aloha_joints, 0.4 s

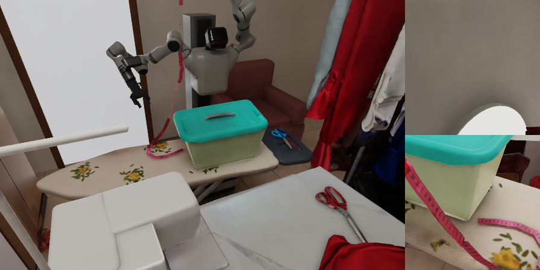R joints -26 85 -26 -93 -83 -104 125, 210 -464 145, 70 26 -67, 35 -94 0, 45. L joints -140 -86 79 37 177 18 -153, 287 -211 943, 35 -59 73, 28 -68 -68, 1. Camera 1328 -604 644, -78 32 -53, 38 92 0
[-2.451, -1.505, 1.377, 0.652, 3.090, 0.318, -2.669, 0.02, -0.459, 1.490, -0.461, -1.627, -1.454, -1.823, 2.175, 0.73]

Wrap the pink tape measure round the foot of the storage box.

[-2.455, -1.499, 1.384, 0.650, 3.076, 0.306, -2.664, 0.00, -0.459, 1.490, -0.461, -1.627, -1.454, -1.823, 2.175, 0.74]
